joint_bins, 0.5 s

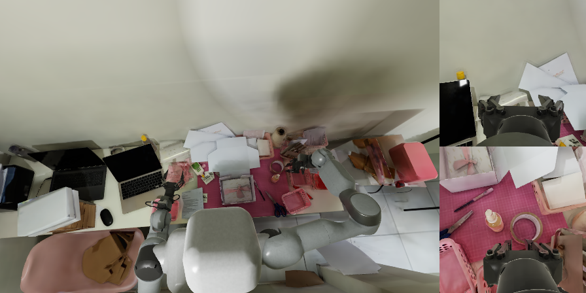R joints 58 12 -125 80 34 3 -54, 405 -478 95, 10 32 -94, 97 -22 3, 31. L joints 98 -74 -34 -129 -12 16 3, 413 209 212, 95 -17 -25, -17 -98 1, 89. Camera 69 -42 1364, 38 -2 -92, -8 -100 -1

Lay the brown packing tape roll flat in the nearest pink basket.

113 147 128 123 120 153 132 91 128 128 128 128 128 128 128 255
